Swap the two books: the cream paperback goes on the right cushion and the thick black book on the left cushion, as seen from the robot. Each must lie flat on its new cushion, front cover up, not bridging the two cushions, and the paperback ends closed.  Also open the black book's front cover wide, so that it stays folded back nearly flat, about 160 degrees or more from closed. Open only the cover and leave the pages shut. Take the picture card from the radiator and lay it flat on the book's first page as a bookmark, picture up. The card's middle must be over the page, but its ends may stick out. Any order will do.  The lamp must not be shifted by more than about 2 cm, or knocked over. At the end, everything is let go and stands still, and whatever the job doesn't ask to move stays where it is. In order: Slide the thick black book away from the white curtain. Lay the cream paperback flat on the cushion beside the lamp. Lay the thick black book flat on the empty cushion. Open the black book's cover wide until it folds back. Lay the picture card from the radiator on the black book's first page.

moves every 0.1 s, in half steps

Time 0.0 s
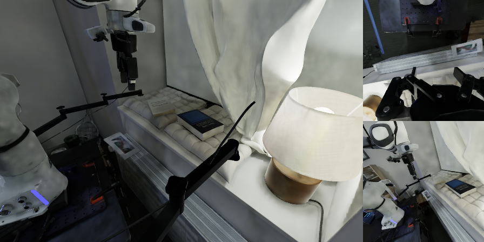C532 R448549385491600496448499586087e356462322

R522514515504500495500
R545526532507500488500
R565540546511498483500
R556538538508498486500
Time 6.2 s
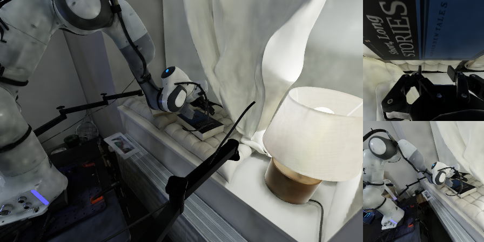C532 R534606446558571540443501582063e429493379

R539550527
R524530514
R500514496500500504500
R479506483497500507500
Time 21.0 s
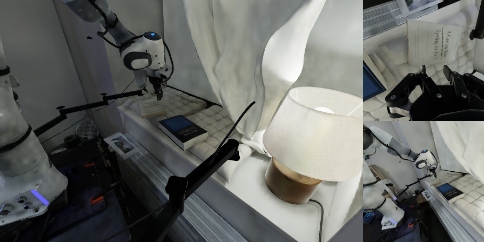C532 R461590465494589545466456583046e402467365

R471462419541494511500
R465466416548494514500
R462470413550494514500
R465476423550498514500
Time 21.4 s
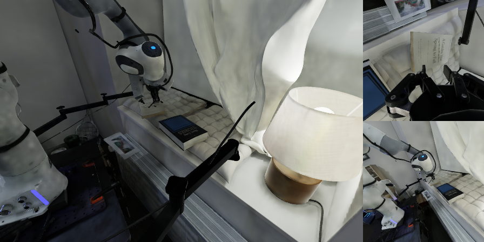C532 R457588454486576563470436571046e399463357

R463480433550500514500
R465490444550502514500
R468498452551504513500
R473508461549508512500
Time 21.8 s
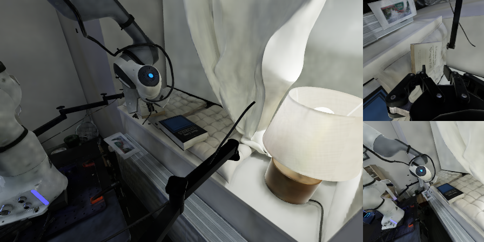C532 R450590446480558579478419554046e399463353

R476518469549512512500
R479534478548516514506
R481546483550518514506
R485558485552520515506
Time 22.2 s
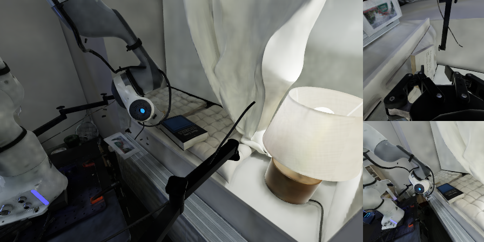C532 R444595442480537591489407535052e408466354

R490564487552520515500
R504550491539516510500
R514550497533514505500
R522542505530512501500
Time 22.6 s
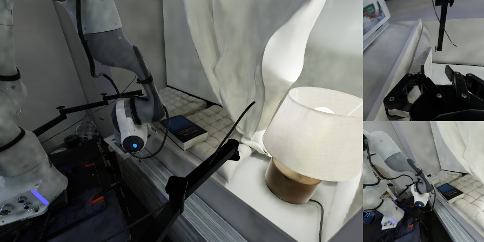C532 R439604439483518597499402518053e424476356

R526534511528512501500
R530532512524510499500
R532530511520510498500
R532526511517508496500
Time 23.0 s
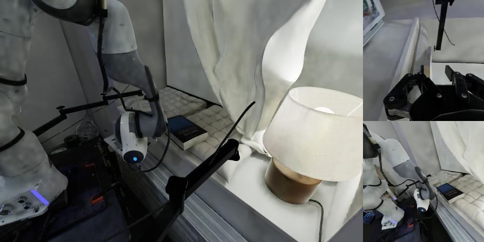C532 R439609440484509598501400509053e433484358

R531520509515508495500
R529516508515508495500
R528514505514506497500
R526514504514506497500
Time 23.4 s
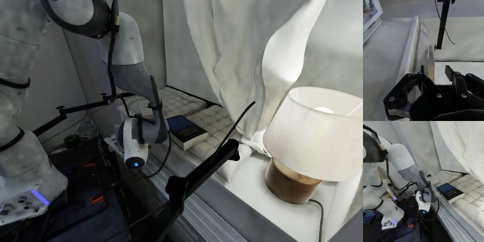C532 R439613441485505599502400505053e438490359

R525510502512506496500
R523504501510506496500
R522500498509504495500
R522494498507504494500
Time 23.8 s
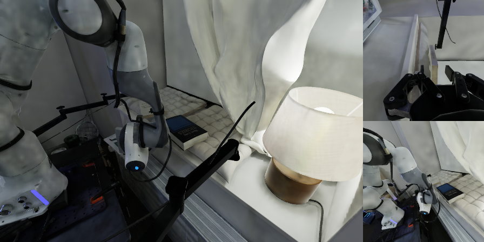C532 R440615442486503599503400503053e440493359

R522490498507504494500
R520490498507504494500
R519492497506504496500
R512496496
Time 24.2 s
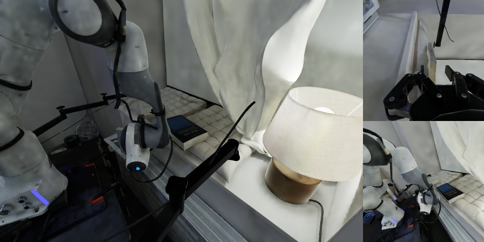C532 R442614441487501599501400501053e441494359

R505500498
hold
hold
hold
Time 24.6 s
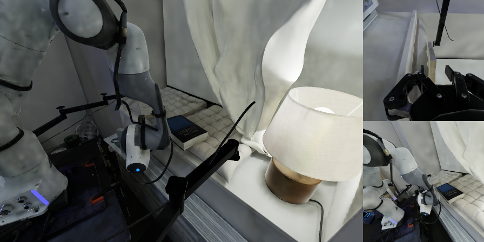C532 R443614441488500599500400500053e441494358

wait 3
R496498514
R494498526
R492498536
R492498546
